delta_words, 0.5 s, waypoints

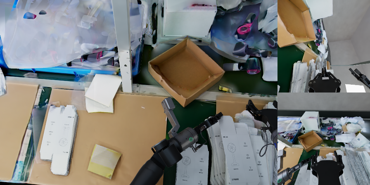R 390 810 301, 2 58 82, 100 2 -3, 70. L 295 960 313, 80 23 55, 27 -96 2, 2. Camera 1052, 0 92 39, 100 0 0

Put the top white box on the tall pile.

R left 1 down 1 tipaway 0 L right 46 down 26 near 6 ccw 1 tipleft 5 close 2
